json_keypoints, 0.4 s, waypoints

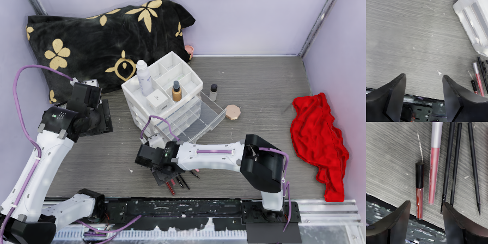R 124 58 55, 30 17 -94, 52 -85 1, 44. L 228 265 232, 57 9 -82, 17 -99 0, 49. Camera -174 -10 966, 49 1 -87, -1 -100 -1
{"right": {"points": [87.6, 37.2, 168.1, 107.1, 84.9, 55.1, 140.3, 30.2, 55.9]}, "left": {"points": [160.6, 254.2, 329.9, 234.3, 231.3, 231.7, 222.6, 299.5, 231.4]}}

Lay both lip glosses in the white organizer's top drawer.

{"right": {"points": [88.3, 35.5, 170.2, 105.9, 83.0, 56.8, 138.7, 28.5, 56.9]}, "left": {"points": [160.6, 254.2, 329.9, 234.4, 231.0, 231.8, 222.7, 299.6, 231.4]}}
